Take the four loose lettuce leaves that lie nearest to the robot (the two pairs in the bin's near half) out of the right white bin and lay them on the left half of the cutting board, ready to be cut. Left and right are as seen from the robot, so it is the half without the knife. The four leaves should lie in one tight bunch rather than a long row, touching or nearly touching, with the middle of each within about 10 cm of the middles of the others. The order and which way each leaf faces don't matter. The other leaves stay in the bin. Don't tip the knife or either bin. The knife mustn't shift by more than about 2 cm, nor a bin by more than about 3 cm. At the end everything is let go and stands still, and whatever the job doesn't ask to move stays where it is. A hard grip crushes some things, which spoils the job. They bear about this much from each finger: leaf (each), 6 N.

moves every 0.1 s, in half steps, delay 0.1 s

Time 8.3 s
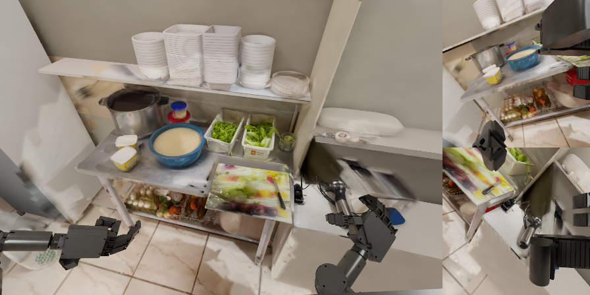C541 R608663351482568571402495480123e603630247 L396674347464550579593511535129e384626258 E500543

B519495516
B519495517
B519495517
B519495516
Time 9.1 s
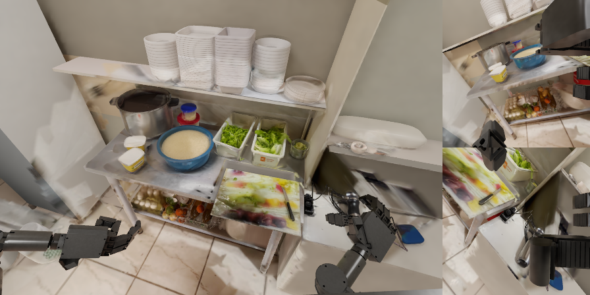C542 R611666347482568571402495479123e608633243 L399677341463550579593511536129e388629253 E500543

B519495517
B519495516
B519495516
B519495516
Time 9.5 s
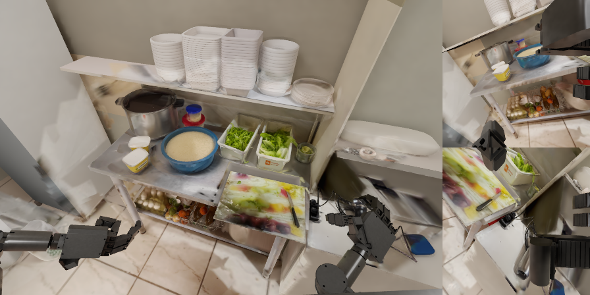C542 R607665353482568571402495480123e603632249 L395676348464550579593511536129e384628260 E500543

B520495516
B520495517
B520495517
B520496517
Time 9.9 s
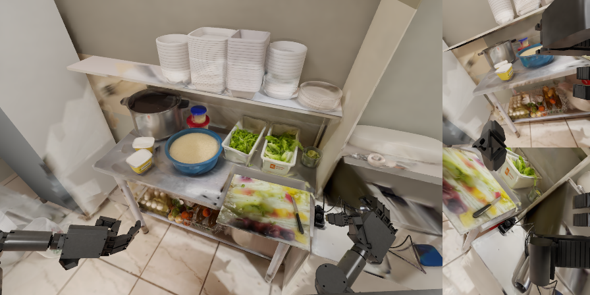C542 R610666349482568571402495480123e606632245 L398676343464550579593511536129e387628255 E500543

B520496516
B520496516
B520496516
B520497516
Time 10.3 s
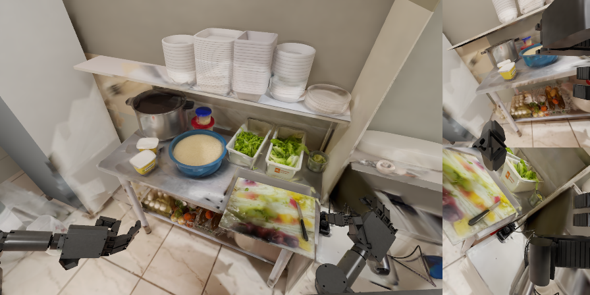C542 R607669348481568571403495478123e605635244 L395679339462550578592511538129e385631250 E500543

B520497517
B520497517
B520497516
B520497516
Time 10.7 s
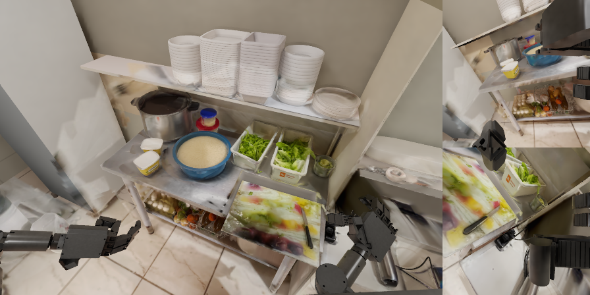C542 R612667351481568571402495478123e610634247 L400678343462550578592511538129e390630254 E500543

B520497516
B520497516
B520497516
B520497517
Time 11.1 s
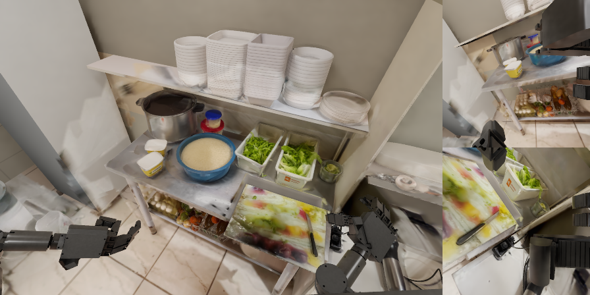C542 R608668350482568571402495479123e605634246 L396678344463550579592511537129e385630255 E500543

B520497517
B520497516
B520497516
B520497516
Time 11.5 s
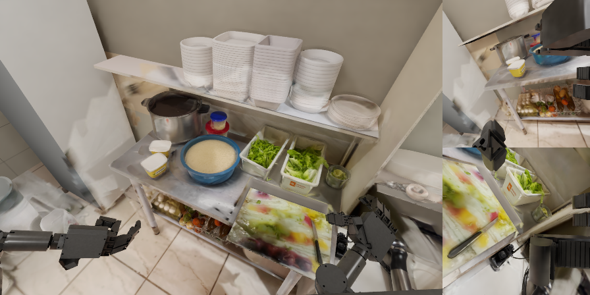C542 R610666347482568571402495480123e606633243 L398677342464550579593511536129e387629254 E500543

B520497516
B520497517
B520497516
B520497516
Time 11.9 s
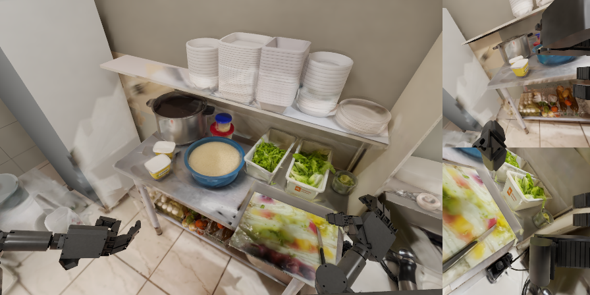C542 R609665348482568571402495479123e607632245 L398675342463550579592511537129e387627253 E500543

B520497516
B520497516
B520497517
B520497517
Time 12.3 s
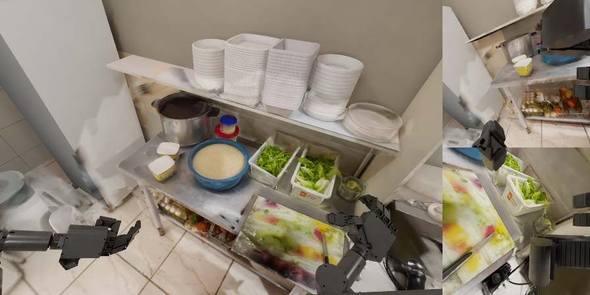C541 R609664350482568571402495479123e606631246 L397675343463550579592511537129e386627255 E500543

B520497517
B520497517
B520497516
B520497516
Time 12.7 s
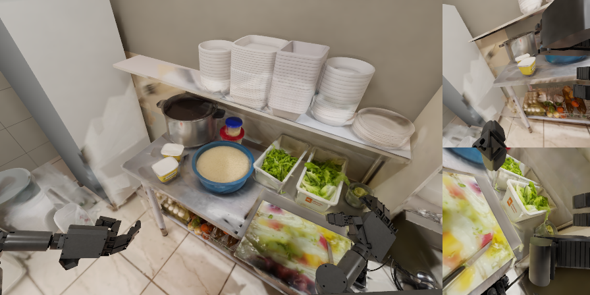C542 R608666347481568571402495479123e606633243 L397677340463550578592511537129e386629251 E500543

B520497516
B520497516
B520497516
B520496516
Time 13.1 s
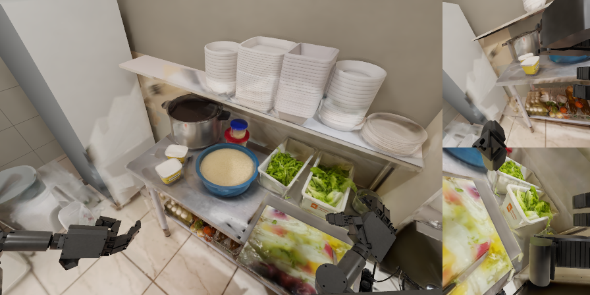C542 R609665348483568571402495480123e604631244 L397675344464550579593511535129e385627256 E500543

B521496516
B521496516
B521497517
B520497517
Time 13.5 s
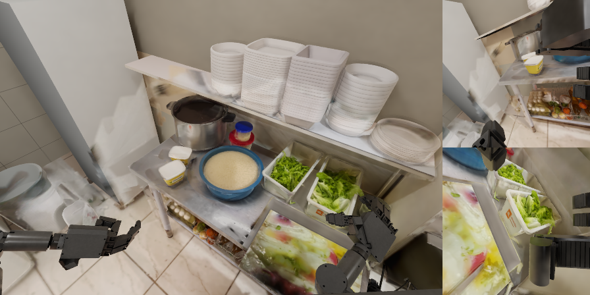C542 R611663348481568571403495478123e609629244 L400673339462550578592511538129e390625251 E500543

B520497517
B520497516
B520497516
B520497516
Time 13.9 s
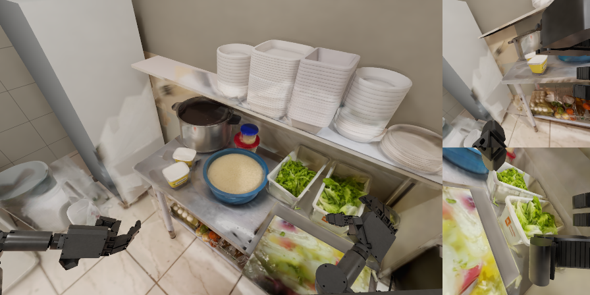C541 R613667350481568571402495479123e611633246 L401677343463550578592511537129e391629254 E500543

B520496516
B520496516
B520496516
B520497516
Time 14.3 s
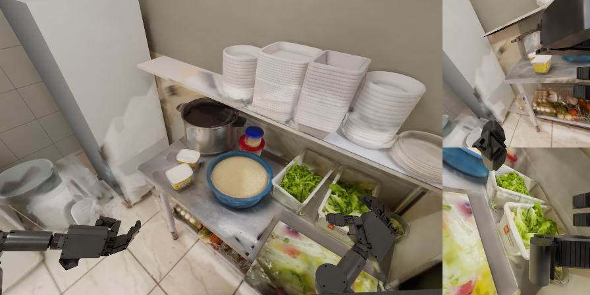C542 R610667351482568571402495479123e607634248 L398678346463550579593511536129e387630257 E500543

B520497516
B520497516
B520497517
B516497512
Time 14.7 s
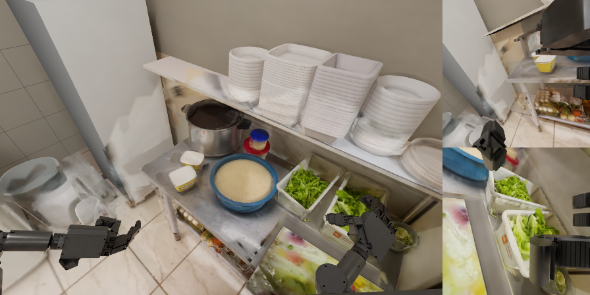C542 R608667348482568571402495480123e604633244 L396677342463550579593511536129e385629254 E500543

B511498508
B506499505
hold
hold
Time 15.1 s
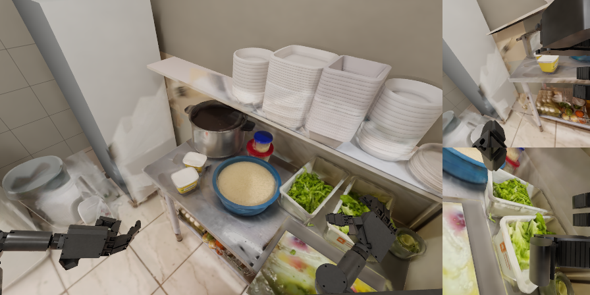C542 R612668344482568571402495480123e608634240 L400678340464550579593511536129e388630251 E500543

hold
hold
hold
E260525
E260525
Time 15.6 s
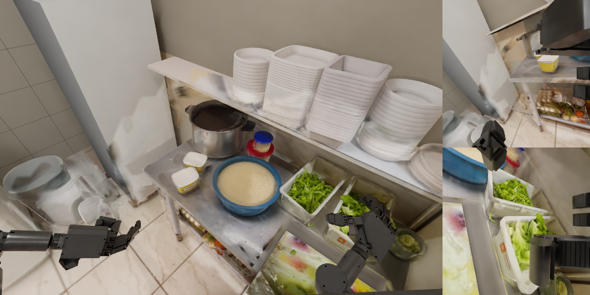C542 R612668344482568571402495480123e608634240 L400678340464550579593511536129e388630251 E489544

E304510
E376501
E446501
E489501
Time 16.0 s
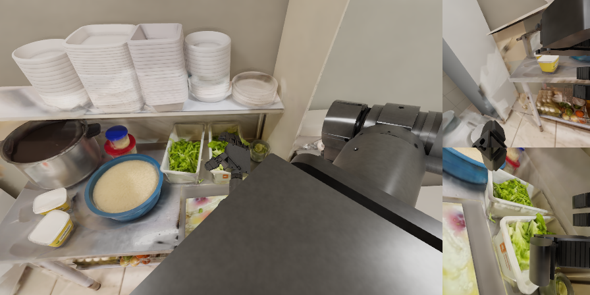C547 R497665391436568536447495415123e570632317 L355676234418550528538511592129e411628165 E454548

hold
hold
R500504504498500498500e502500504
R502516512494498490500e504498512
R504530522490496478500e508496522
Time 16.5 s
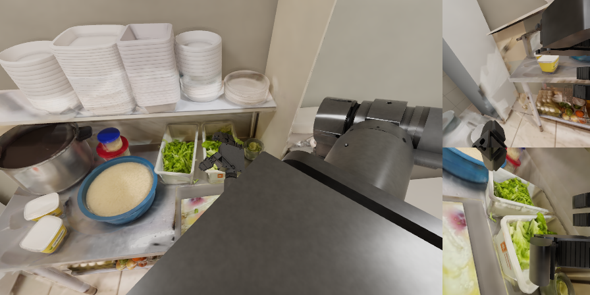C547 R492667391437571532451495413123e567631321 L355676228417550525534511593129e414628161 E452548

R506538530488494469500e508494534
R506544536486490463500e512492543
R508546542484488459500e513488551
R510542543484486457500e513486557
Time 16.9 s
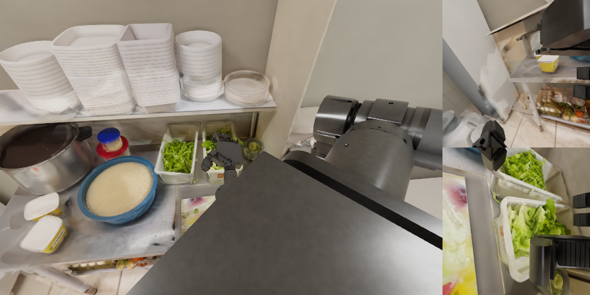C547 R493677399459589520456499410123e570630329 L355676228417550525534511593129e414628161 E452548

R510536543484482455500e515482559
R508526538486478455500e515478557
R506516536488476457500e515476557
R504506536490476463500e513474555
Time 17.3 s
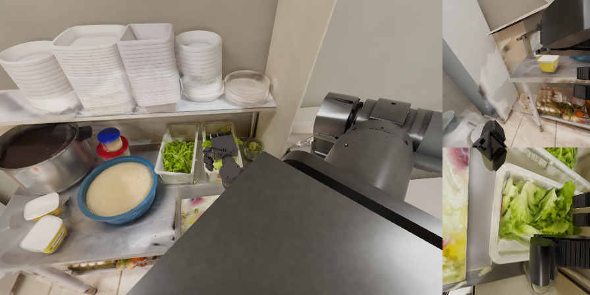C547 R496683407491599506471503404123e572626341 L355676228417550525534511593129e414628161 E452548

R502496532492476468500e513474551
R499492524495478472500e510476543
R497490520497482480500e506480534
R497490516497486486500e507484526
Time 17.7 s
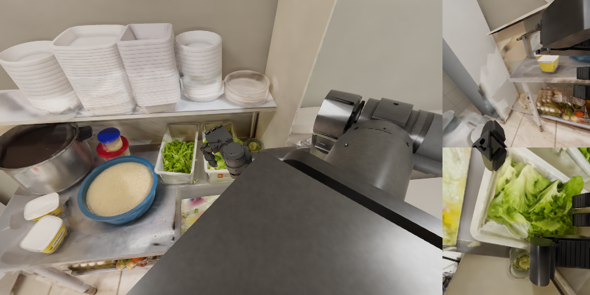C547 R496682413512599502488503401123e575621350 L355676228417550525534511593129e414628161 E452548

R498494508498492492500e505490514
Re502496504
hold
hold
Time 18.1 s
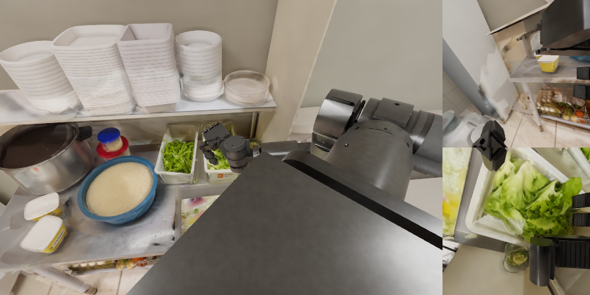C547 R496681414515599502492503400123e575619353 L355676228417550525534511593129e414628161 E452548

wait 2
R501502512498500498460
R503506522494500498460
R503510524494500498495
R501506516496500498488
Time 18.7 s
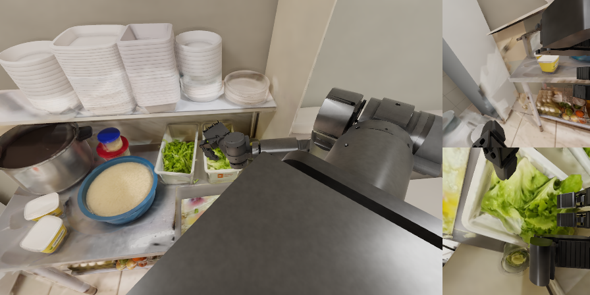C547 R496682418517599499492500400072e574618355 L355676228417550525534511593129e414628161 E452548

R501506516496502498500
R503510522494502498500
R503510526494502496500
R501506518
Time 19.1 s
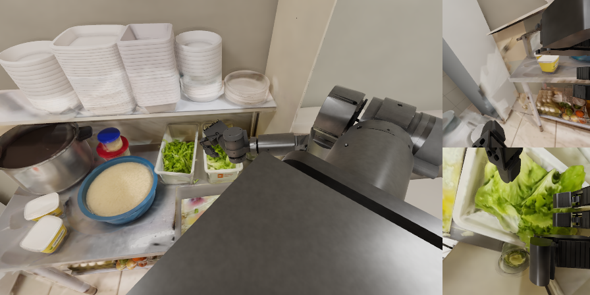C547 R496684422519598495491497400066e572616358 L355676228417550525534511593129e414628161 E452548

R499512510
R501520512496500500500
R501522512
R502520508
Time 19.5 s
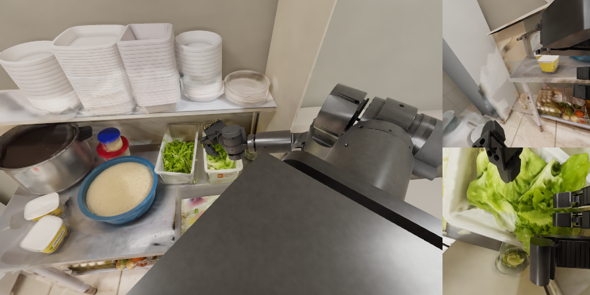C547 R497688425520598493490495401066e570616359 L355676228417550525534511593129e414628161 E452548

R500518502
R500516500
R500514500
R500508508
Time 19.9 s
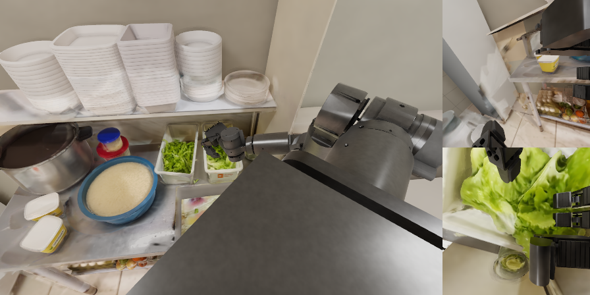C547 R497691425520598493490495401066e568616358 L355676228417550525534511593129e414628161 E452548

R499504514
R497500518
R497500518
R499500512
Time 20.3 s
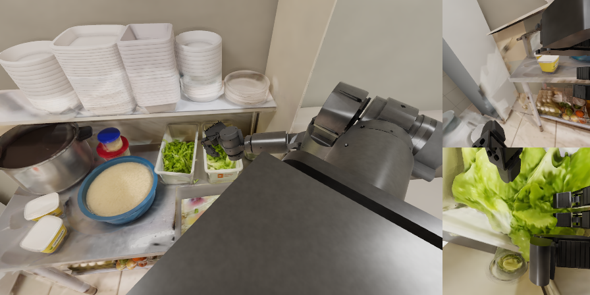C547 R496692428520598493490495401066e567616358 L355676228417550525534511593129e414628161 E452548

hold
R500504492508498496500
R501510486518496493500
R503512484520496493500
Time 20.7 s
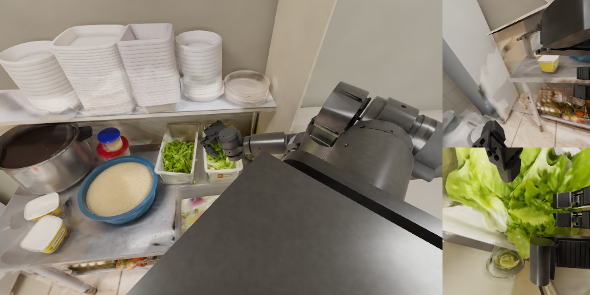C547 R496692428522598500492502400066e566617357 L355676228417550525534511593129e414628161 E452548

R503512484518496493500
R500508492510496497500
R501504490
R503500488
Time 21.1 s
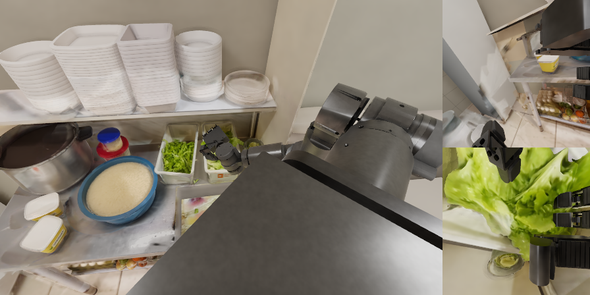C547 R496694425524597508494510401066e565620352 L355676228417550525534511593129e414628161 E452548

R503502486
R503502488
R503500488
R501500490
